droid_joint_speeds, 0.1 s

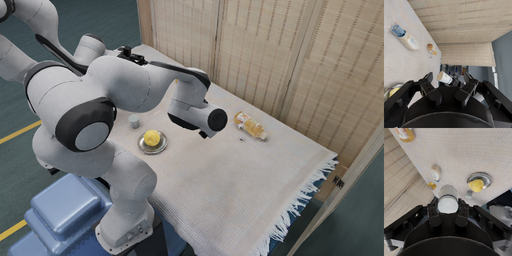R joints 8 -28 -12 -165 70 133 -18, 382 -142 243, 31 73 -61, -92 7 -39, 55. L joints -23 -24 34 -166 -95 120 14, 401 110 283, 47 -87 -16, 7 -15 99, 85. Camera -188 -752 1057, 47 48 -74, 72 -70 0

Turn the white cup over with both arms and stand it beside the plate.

[0.28, 0.42, -0.06, 0.18, 1.16, -0.43, 0.11, 0.35, -0.36, 0.90, 0.01, 0.11, -0.76, -1.24, 0.05, 0.01]
